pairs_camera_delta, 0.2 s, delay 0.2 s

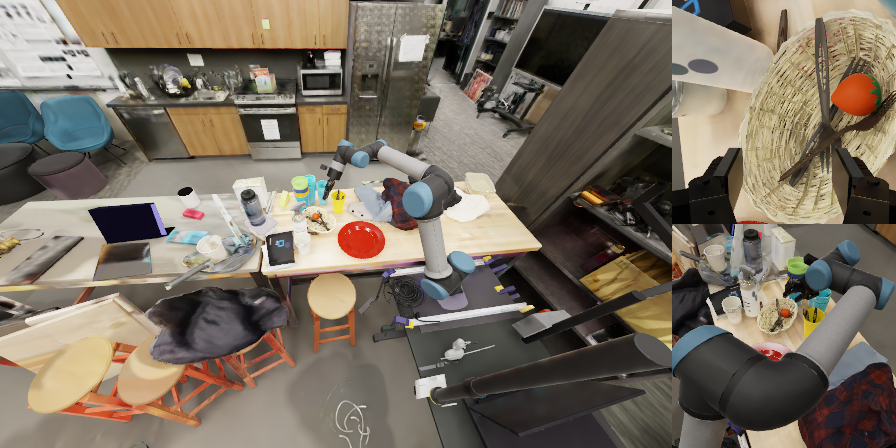R -57 -150 1196, -38 88 29, 10 -27 96, 48. Camera 980, 0 -66 -75

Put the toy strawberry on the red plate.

position x=-23 y=+30 z=+40 rotation rx=+20.9 ry=-22.0 rz=-12.7 grip=-1
